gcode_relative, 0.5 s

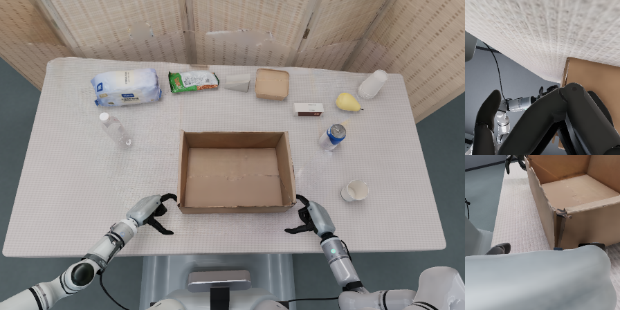R 269 -223 49, 9 88 -46, 97 -18 -15, 95, tips -4 81 137, -10 160 141, -18 80 87, -32 84 75, -49 86 65. L 256 152 56, -17 -91 -37, 97 -9 -22, 95, tips 25 72 138, 40 154 144, 31 82 79, 47 86 69, 60 82 57. Camera 148 4 969, 33 -4 -94, 2 -100 4

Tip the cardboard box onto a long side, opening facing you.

T1 G91 G1 X0.6 Y-10.8 Z0.2 A0.0 B0.0 C0.0 S101.0
T2 G91 G1 X-0.2 Y10.9 Z0.2 A0.0 B0.0 C0.0 S100.7
